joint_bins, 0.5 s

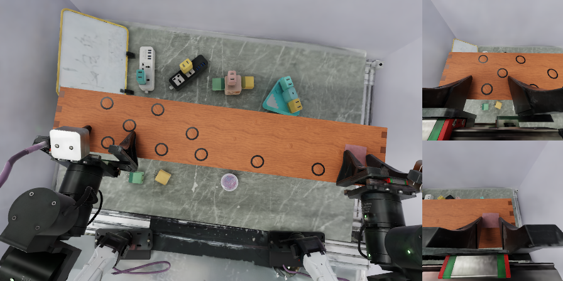R joints 10 60 82 -43 17 4, 303 -301 389, 93 -13 -34, -13 -99 4, 44. L joints -22 69 85 -38 -15 -5, 343 215 387, 93 -9 -35, -10 -100 0, 91. Camera 298 8 853, 7 -1 -100, 2 -100 1

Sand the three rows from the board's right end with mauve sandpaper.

96 125 127 134 97 118 80 128 128 128 128 128 128 254
